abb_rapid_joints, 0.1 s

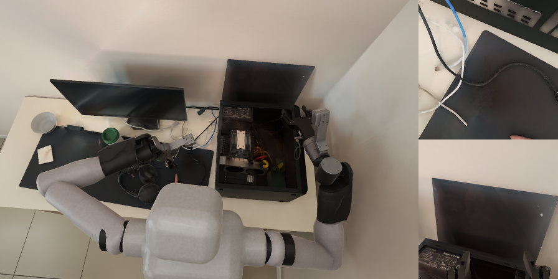R joints -6 50 35 -129 66 56 1, 467 -316 398, 93 27 -26, 28 -96 0, 70. L joints -69 62 87 -123 -70 68 -3, 337 150 94, 14 -20 -97, -89 -46 -4, 37. Camera 2 -31 1189, 38 2 -92, 7 -100 1
T_ROB_R: MoveAbsJ [-6.2,50.3,34.5,-128.9,66.4,56.0,0.9], vmax, fine, tool0;
T_ROB_R: g_MoveTo 70.4;
T_ROB_L: MoveAbsJ [-69.0,61.6,86.7,-122.8,-69.7,68.0,-2.5], vmax, fine, tool0;
T_ROB_L: g_MoveTo 37.3;

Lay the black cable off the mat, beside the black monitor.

T_ROB_L: MoveAbsJ [-56.9,61.6,79.6,-129.4,-98.8,63.9,33.8], vmax, fine, tool0;
T_ROB_L: g_MoveTo 38.3;
